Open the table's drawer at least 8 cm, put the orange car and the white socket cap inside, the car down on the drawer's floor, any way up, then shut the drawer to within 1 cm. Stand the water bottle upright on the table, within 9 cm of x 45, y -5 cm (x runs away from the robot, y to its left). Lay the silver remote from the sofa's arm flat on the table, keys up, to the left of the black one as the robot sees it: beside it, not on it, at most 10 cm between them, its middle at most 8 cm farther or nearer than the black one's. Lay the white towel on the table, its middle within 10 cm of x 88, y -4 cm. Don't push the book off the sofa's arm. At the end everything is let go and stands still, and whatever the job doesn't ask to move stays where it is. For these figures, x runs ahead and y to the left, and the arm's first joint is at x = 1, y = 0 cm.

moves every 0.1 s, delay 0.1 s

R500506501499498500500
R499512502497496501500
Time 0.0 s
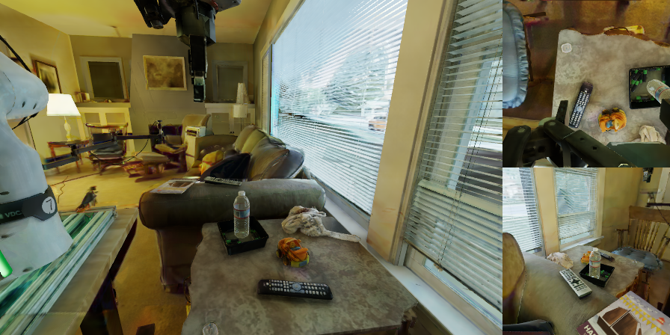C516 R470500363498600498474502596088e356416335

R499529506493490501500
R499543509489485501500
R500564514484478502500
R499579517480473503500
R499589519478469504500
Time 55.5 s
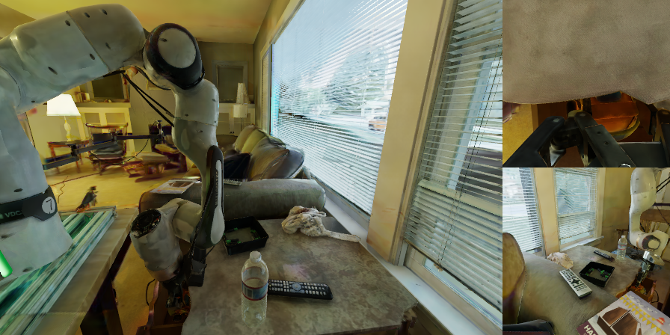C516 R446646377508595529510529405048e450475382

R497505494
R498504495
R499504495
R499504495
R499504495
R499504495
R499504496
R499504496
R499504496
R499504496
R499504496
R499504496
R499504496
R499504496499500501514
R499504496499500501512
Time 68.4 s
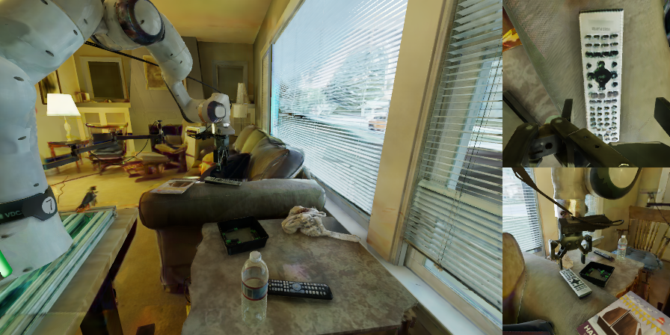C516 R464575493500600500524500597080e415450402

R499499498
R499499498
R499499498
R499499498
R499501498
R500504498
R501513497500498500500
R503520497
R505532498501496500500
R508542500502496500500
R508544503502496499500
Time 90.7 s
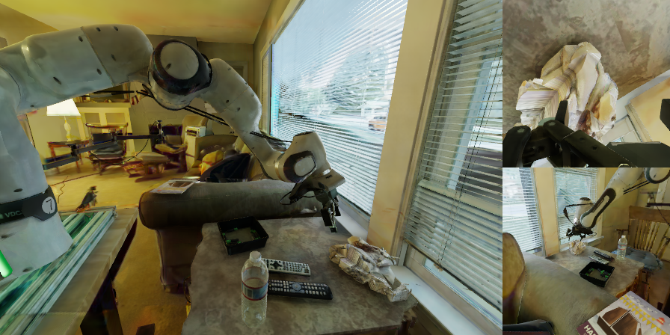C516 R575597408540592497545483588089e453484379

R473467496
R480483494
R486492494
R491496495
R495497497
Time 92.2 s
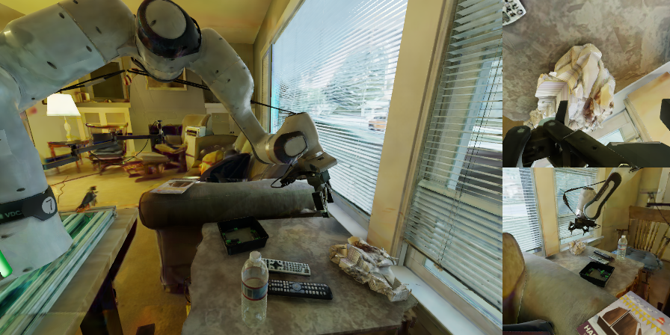C516 R568586407539592496545485588089e448468381

hold
hold
hold
hold
hold
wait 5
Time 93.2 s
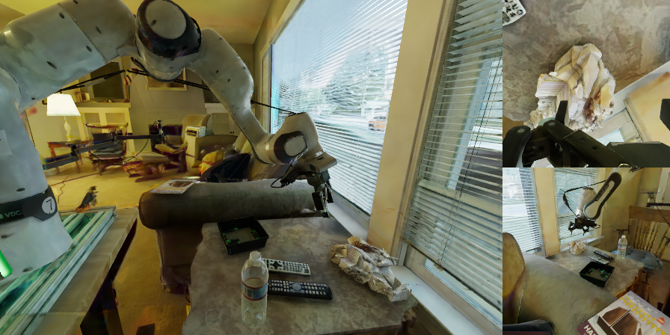C516 R568586407539592496545484588089e448468381

hold
hold
hold
hold
hold
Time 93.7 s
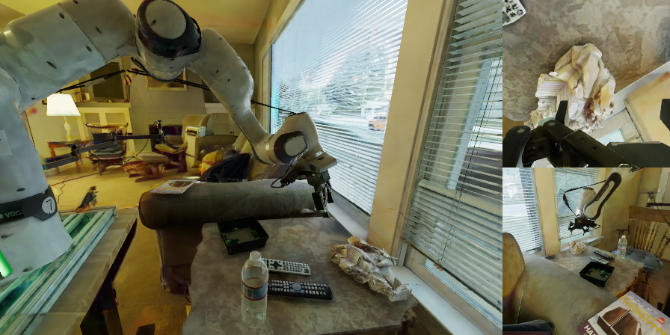C516 R568586407539592496545484588089e448468381

done
